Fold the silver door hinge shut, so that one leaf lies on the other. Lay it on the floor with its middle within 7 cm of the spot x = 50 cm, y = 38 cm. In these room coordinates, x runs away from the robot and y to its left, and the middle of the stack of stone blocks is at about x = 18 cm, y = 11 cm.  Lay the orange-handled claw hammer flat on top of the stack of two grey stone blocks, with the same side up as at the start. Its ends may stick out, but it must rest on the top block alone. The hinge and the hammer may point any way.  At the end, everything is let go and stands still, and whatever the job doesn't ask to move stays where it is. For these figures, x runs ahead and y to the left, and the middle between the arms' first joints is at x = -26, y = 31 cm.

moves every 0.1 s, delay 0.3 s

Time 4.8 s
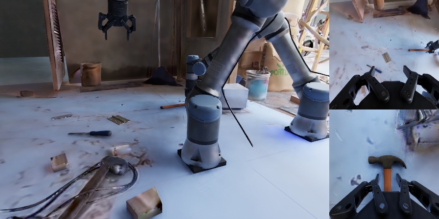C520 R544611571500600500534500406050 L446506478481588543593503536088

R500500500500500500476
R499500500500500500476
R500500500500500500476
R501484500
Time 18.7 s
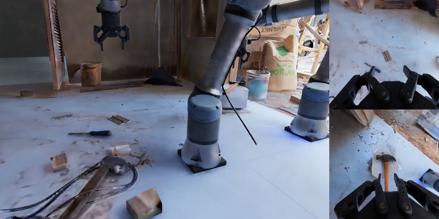C520 R612547556500600500583500444041 L438521483487592536590495544088

L495611543484485491500
L503604538485487494500
L510591532486489497500
L511571523489492499500
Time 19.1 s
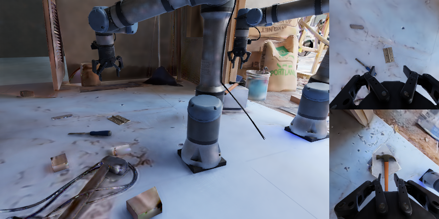C520 R612547556500600500583500444041 L430558497498598518579491561088

L510545514493495500500
L505520505497498500500
L502506501
hold
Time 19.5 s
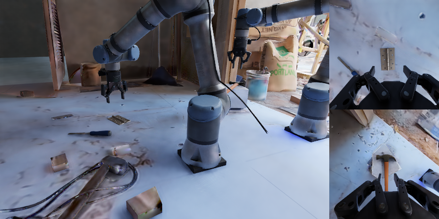C520 R612547556500600500583500444041 L432589508500600501570499571088

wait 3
L497518502
L493551504
L493565504
L497543502
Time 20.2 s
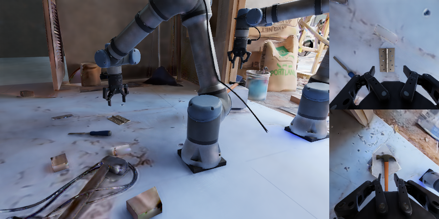C520 R612547556500600500583500444041 L433592509500600500569500572088

L500513500
hold
hold
hold
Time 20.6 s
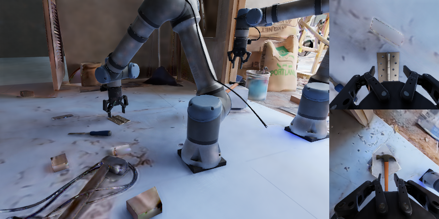C520 R612547556500600500583500444041 L431609510500600500569500572088

hold
L500500500500499500460
L499501499500499500460
L499501499500500500460
L499502499500500500460
L500502500500500500471
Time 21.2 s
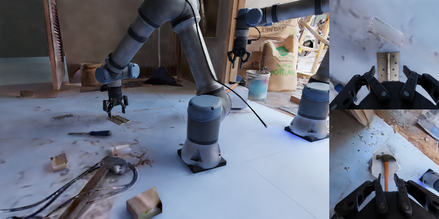C520 R612547556500600500583500444041 L431609510500600500569500572078

L500502500500500500479
L500502500500500500491
L500503500
L500503500
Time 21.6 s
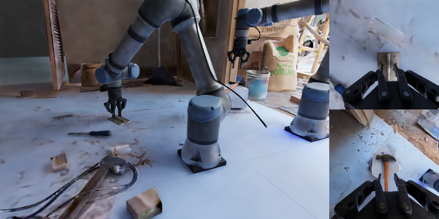C520 R612547556500600500583500444041 L431610510500600500569500573030

L500502500
L500502500
hold
hold
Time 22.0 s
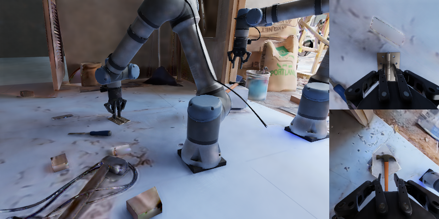C520 R612547556500600500583500444041 L431610510500600500569500573026

L500501500
L500502500
hold
hold
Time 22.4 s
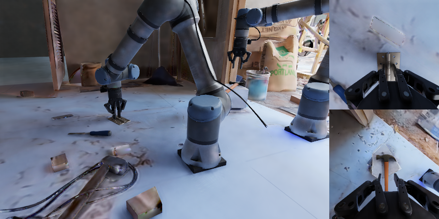C520 R612547556500600500583500444041 L431611510500600500569500573026

L500501500
L500502500
L500502500
hold
L500500500
hold
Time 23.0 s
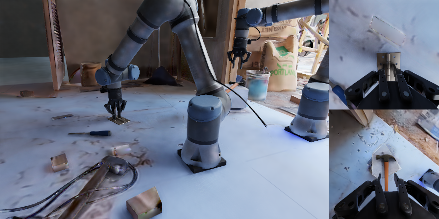C520 R612547556500600500583500444041 L431611510500600500569500573026

L500499500
L500498500
L500497500
L499496501
L499496501
L498497501500500501474
L499497501500500501474
L499498501500500500475
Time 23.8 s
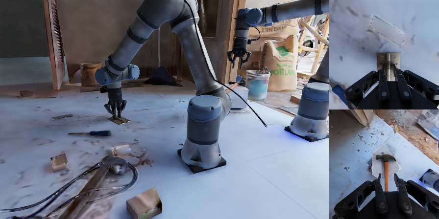C520 R612547556500600500583500444041 L431611510500600500569500573026

L500498501500500500488
L501485502501500500488
L501472502501500501488
L509459510
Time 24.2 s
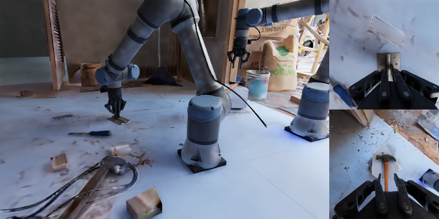C520 R612547556500600500583500444041 L431611510500600499569501573012

L514455518
L521454526
L523456528
L521463526
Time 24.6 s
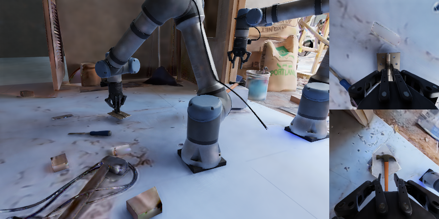C520 R612547556500600500583500444041 L433601512499600500569500573012

L518469521
L509483511
L504492505
hold
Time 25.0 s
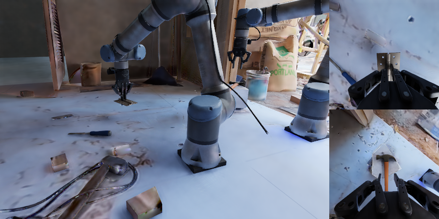C520 R612547556500600500583500444041 L441586521499600500569500573012

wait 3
L502502509502500499490
L511508534506500497490
L526517568512501494490
L545524599518501490490
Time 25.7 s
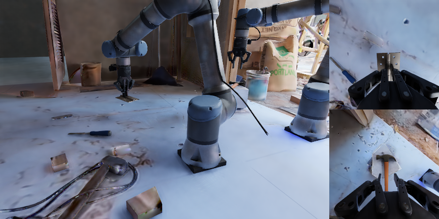C520 R612547556500600500583500444041 L443583523499600500569500573012

L564527619522502486490
L582527628523503482490
L558518582514503487490
L567517577513503486490
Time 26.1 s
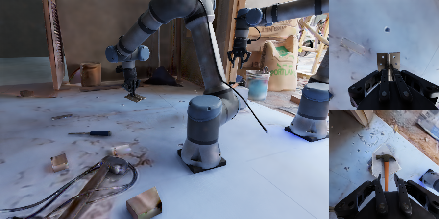C520 R612547556500600500583500444041 L454589549508598517569482571012

L582516578514504483490
L574513569512504485490
L571510554510505485490
L571509546509505485490
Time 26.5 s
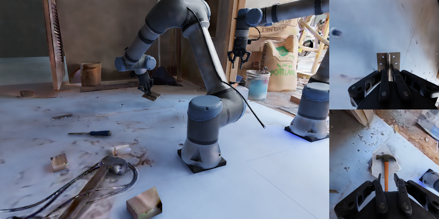C520 R612547556500600500583500444041 L479596583527589536565456562012

L586511551510506483490
L555507529505504489490
L525503512502502495490
L506502503
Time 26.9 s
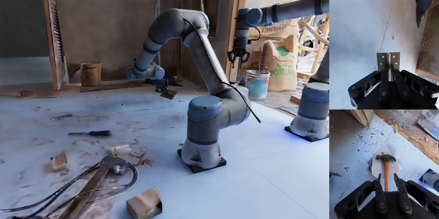C520 R612547556500600500583500444041 L508600605547576545557435550012

hold
hold
hold
R498500500
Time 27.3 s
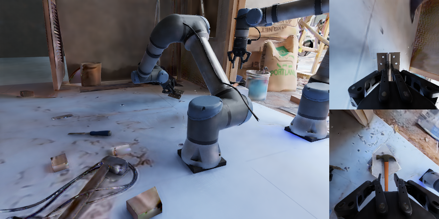C520 R612547556500600500583500444041 L518601610553571546553429546012

R492500503499497501500
R483501506497494502500
R473502511495489504500
R465503514494487506500
R457505518494484507500
R451507522493482509500
R446511526493479510500
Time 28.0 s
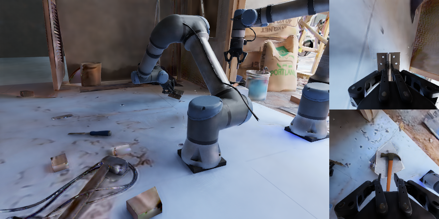C520 R606547558497600496587500451041 L518601610553571546553429546012

R443514529493478512500
R441519531493477514500
R440522534494477516500
R441527537495476517500
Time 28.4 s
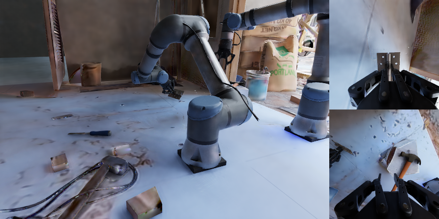C520 R588550567488598485596508473041 L518601610553571546553429546012

R442530538496477518500
R445534539497477519500
R449536538498478520500
R453537537500479520500
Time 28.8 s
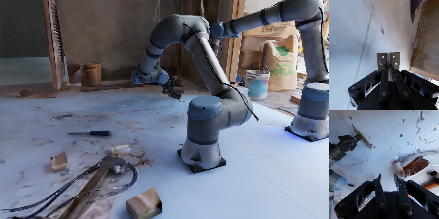C520 R566559580475593473596526501041 L518601610553571546553429546012

R459538535500481520500
R464538533501483520500
R470537530502485519500
R475534526502487517500
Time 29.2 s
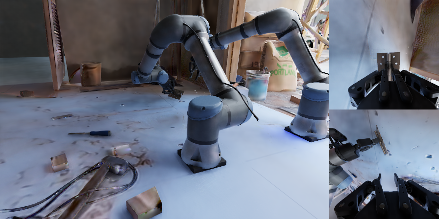C520 R548572593462584462583549525041 L518601610553571546553429546012

R480530522502489514500
R484525518502491512500
R489519513502494509500
R494512508501496506500
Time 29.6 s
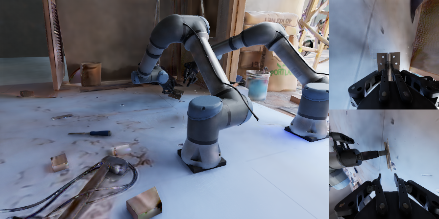C520 R538585604451575456564565540041 L518601610553571546553429546012

R498505504
R499501501
hold
hold
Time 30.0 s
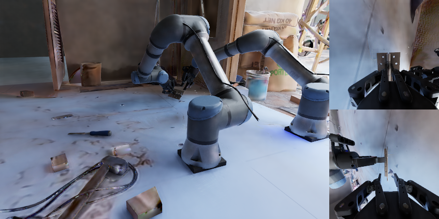C520 R534591608447571453553571546041 L518601610553571546553429546012

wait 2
R495507495
R486519487
R483524484
R489516489
R497505497
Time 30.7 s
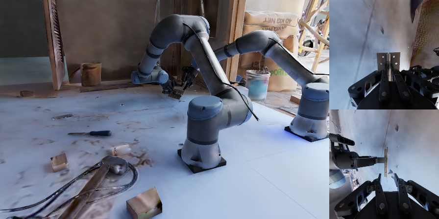C520 R533593608447570453553571546041 L518601610553571546553429546012

hold
hold
hold
R500500500500500500460
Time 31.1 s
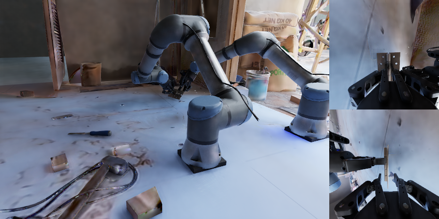C520 R529598605447570453553571546041 L518601610553571546553429546012

R500500500500500500460
R500500500500500500460
R500500500500500500476
R500500500500500500492
hold
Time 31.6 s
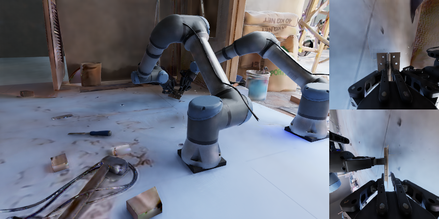C520 R529598605447570453553571546016 L518601610553571546553429546012

hold
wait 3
L500499500500500500530
L500499500500500500530
L500499500500500500530
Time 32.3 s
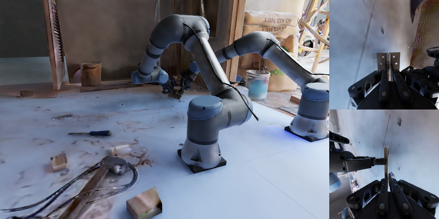C520 R529598605447570453553571546004 L518601610553571546553429546012

L500499500500500500520
L493490493498500502507
L485480486497500504500
L475466477495500507500
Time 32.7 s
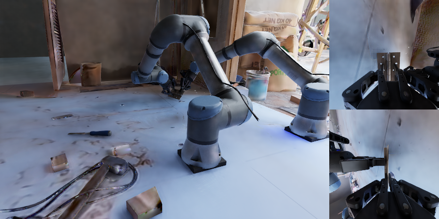C520 R529598605447570453553571546004 L518601610553571546553429546038

L470460474494500508500
L468456470493500508500
L468457470493500508500
L468458468493500509500
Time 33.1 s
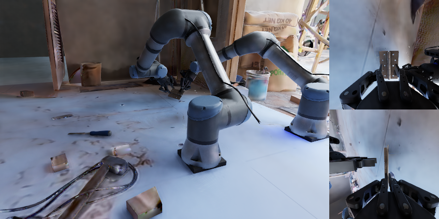C520 R529598605447570453553571546004 L512594604549576543557435550042

L468458467492500510500
L469459465492500509500
L469458466492500509500
L469458465493500509500
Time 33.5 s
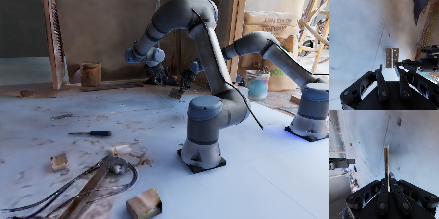C520 R529598605447570453553571546004 L501579593541584535563446555042

L469458466493500510500
L470459465493500509500
L470459466492500509500
L469459465492500509500
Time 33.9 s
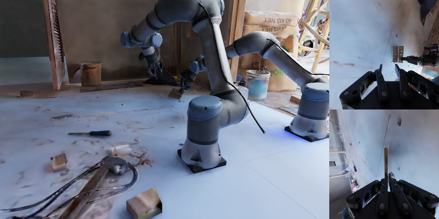C520 R529598605447570453553571546004 L489564580531591526569460560042

L469458465492500510500
L469459465493500509500
L470459465493500509500
L474465471494500508500
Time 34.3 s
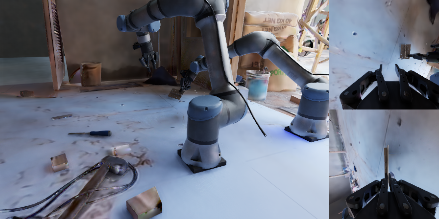C520 R529598605447570453553571546004 L478550568520597517573474564042

L480471476495500507500
L489484488497500503500
L495492495
hold
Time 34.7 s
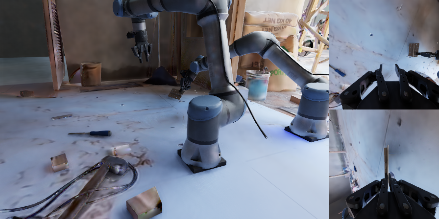C520 R529598605447570453553571546004 L468537556510599508575487565042

hold
hold
R500501500503500497496
R500502500506500494496
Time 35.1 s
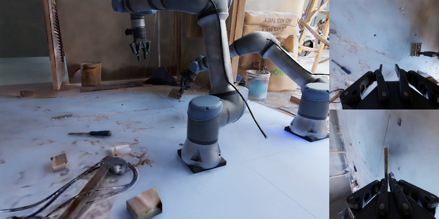C520 R529598605447570453553571546004 L466534554508599506575490566042

R500503500510500489496
R500502500512500487496
R500503500514500485496
R500504500514500485496
R499504500514500484496
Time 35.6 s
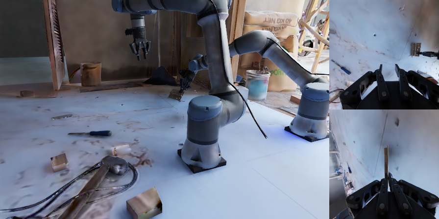C520 R529599605453578459559562552004 L466534554508599506575490566042

R499503499514501484496
R499502499515500484496
R499502499515500484496
R499502499514500484496
